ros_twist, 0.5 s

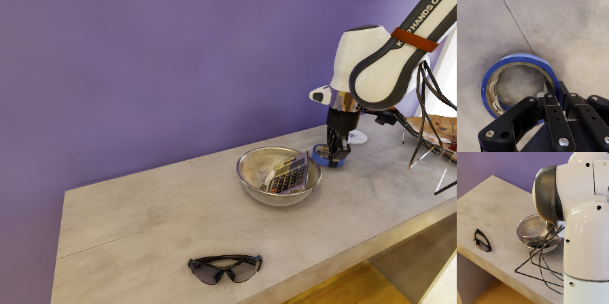R 518 213 22, 0 -2 -100, -82 57 -1, 11. Camera 146 761 439, 74 -42 -53, -50 -86 -2

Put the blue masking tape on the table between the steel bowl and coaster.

twist: {linear: {x: 0.003, y: 0.000, z: 0.000}, angular: {x: 0.00, y: -0.01, z: 0.00}}
gripper: {position: 0.004}
